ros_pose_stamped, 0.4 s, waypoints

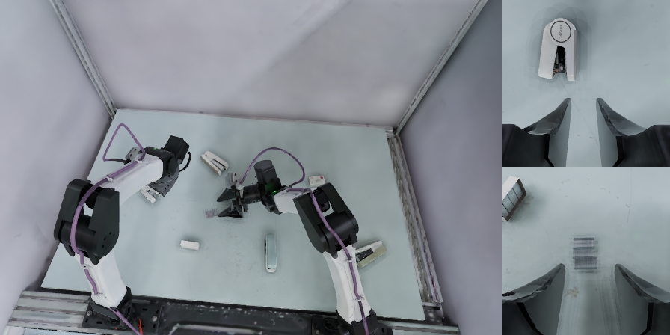R 340 83 33, -22 95 -21, 97 23 1, 49. L 381 277 64, 27 50 -82, 92 -37 8, 24. Camera -84 -28 938, 54 2 -84, 7 -100 2
right_pose: {position: {x: 0.3401, y: 0.0827, z: 0.0329}, orientation: {x: -0.480, y: -0.613, z: -0.392, w: 0.489}}
right_gripper: {position: 0.0494}
left_pose: {position: {x: 0.3809, y: 0.2768, z: 0.0643}, orientation: {x: -0.784, y: -0.543, z: -0.268, w: 0.136}}
left_gripper: {position: 0.0237}

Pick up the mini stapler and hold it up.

right_pose: {position: {x: 0.3401, y: 0.0827, z: 0.0330}, orientation: {x: -0.481, y: -0.613, z: -0.392, w: 0.489}}
right_gripper: {position: 0.0497}
left_pose: {position: {x: 0.3770, y: 0.2788, z: 0.0603}, orientation: {x: -0.784, y: -0.543, z: -0.263, w: 0.146}}
left_gripper: {position: 0.0238}
